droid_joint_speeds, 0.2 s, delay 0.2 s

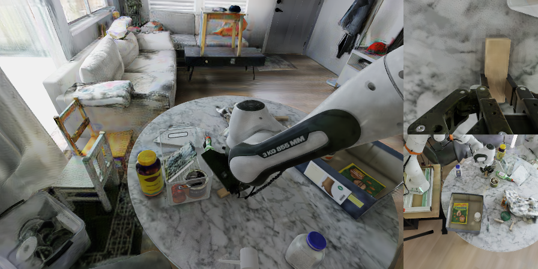R joints 22 35 -12 -110 11 145 102, 615 108 14, 0 0 -100, 99 -16 0, 25. Camera 369 472 601, 59 -50 -63, -62 -78 5

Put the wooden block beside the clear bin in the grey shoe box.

[0.03, -0.25, -0.07, -0.07, -0.06, -0.18, 0.02, 1.00]
